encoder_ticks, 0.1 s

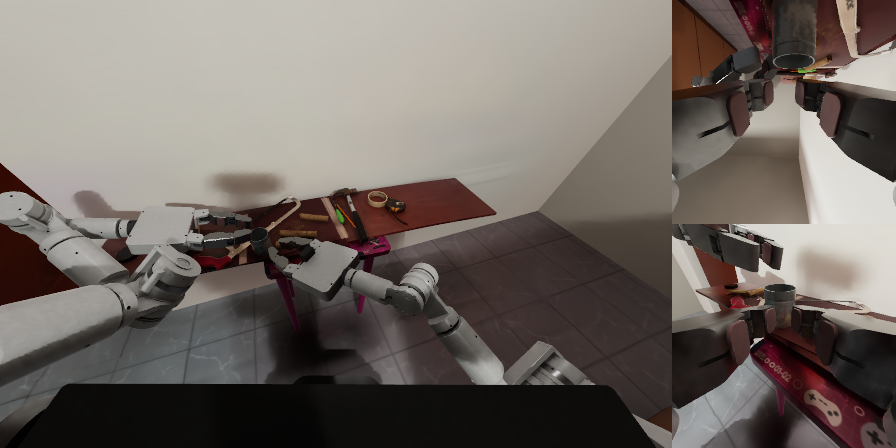R joints 122 -87 -128 -92 41 42 -17, 523 198 65, 56 78 -27, 81 -58 -2, 34. L joints -135 -93 40 -93 -56 136 -113, 545 280 133, 25 -93 -27, 97 25 2, 44. Torso joints 97. Base. Camera 59 0 633, 71 0 -70, 0 -100 0
3437,1058,590,1001,2513,2530,1856,34,515,990,2500,993,1408,3596,759,44,97,0,0,2048

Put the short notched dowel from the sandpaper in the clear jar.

3437,1058,590,1001,2513,2530,1856,33,515,990,2500,993,1408,3596,760,45,97,0,0,2048
